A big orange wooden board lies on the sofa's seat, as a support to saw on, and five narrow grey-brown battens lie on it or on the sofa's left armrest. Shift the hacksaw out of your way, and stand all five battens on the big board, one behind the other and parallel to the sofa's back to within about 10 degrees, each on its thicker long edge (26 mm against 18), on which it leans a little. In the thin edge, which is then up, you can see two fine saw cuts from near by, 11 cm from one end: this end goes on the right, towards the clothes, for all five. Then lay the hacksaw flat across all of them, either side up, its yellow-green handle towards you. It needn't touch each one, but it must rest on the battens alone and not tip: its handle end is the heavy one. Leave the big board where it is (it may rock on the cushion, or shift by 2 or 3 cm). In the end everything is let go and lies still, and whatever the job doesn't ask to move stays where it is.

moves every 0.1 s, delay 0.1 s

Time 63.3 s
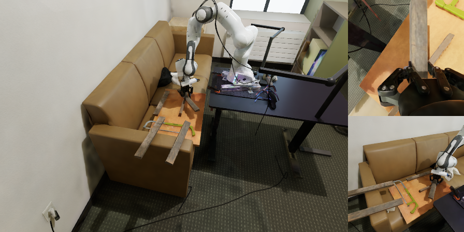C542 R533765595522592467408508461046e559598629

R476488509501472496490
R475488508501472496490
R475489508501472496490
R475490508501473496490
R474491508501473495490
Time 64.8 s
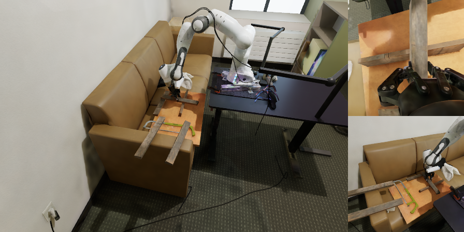C542 R515770601542590491461509408046e550610616

R496500501502498497490
R496500501502499498490
R496501501502499498490e496503488
R496503501e495505488
R496503501
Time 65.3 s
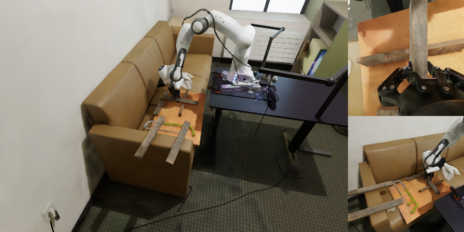C542 R514772602543590491461509408046e549613616

R496503501
R496503501
R496503500
R496503500
R496503500
R496503500
R496503500
R496503500501500499516
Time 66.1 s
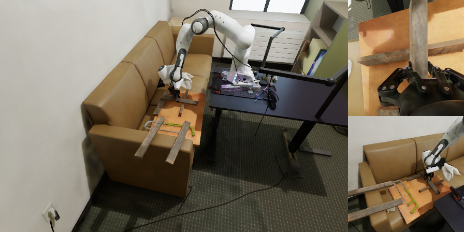C542 R514772602543590492462510408046e549613615

R496503500501500499516
R496503500501500499516
R496501499501500499508
R496498497
R497495497
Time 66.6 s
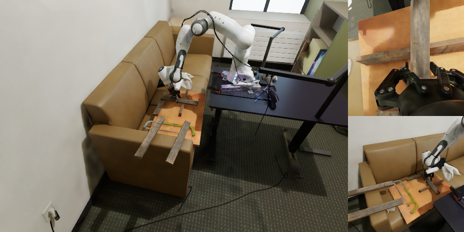C542 R514774603544590493462511408062e549615614

R499494498
R501494500
R503495502
R503495502
R503496501
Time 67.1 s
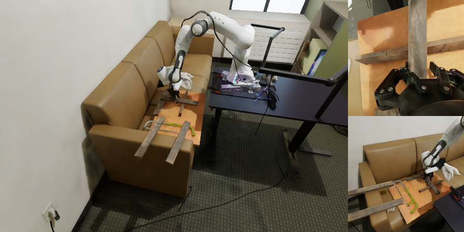C542 R513774601544590493462512408062e548615612

R502490500502500499500
R501484500504500498500
R501478498509500496500
R502474495514500495500
R502477492519501494500
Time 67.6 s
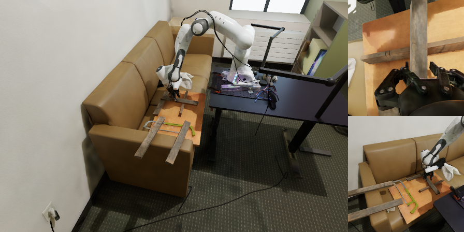C542 R513770602547588496463516408062e548613610

R501482491523500493500
R500489491525500492500
R498496492527500492500
R496502494527500493500
R495508495528500493500
